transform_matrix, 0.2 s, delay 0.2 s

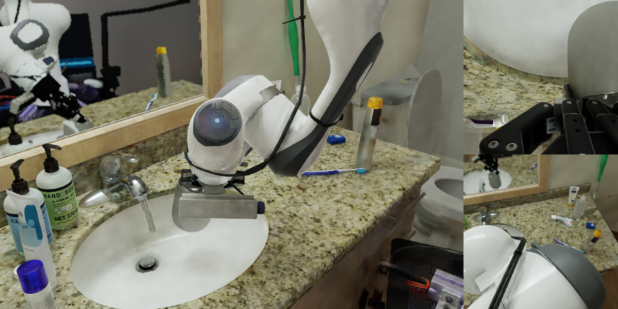R 575 -75 57, 32 -60 -73, 91 41 6, 8. Camera 246 626 527, 33 -83 -45, -93 -37 0
matrix: -0.260 0.912 0.316 0.575 0.685 0.405 -0.605 -0.075 -0.680 0.059 -0.731 0.057; gripper: 0.008

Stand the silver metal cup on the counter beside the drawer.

matrix: -0.111 0.991 0.080 0.595 0.766 0.136 -0.629 -0.192 -0.634 -0.008 -0.773 0.152; gripper: 0.000
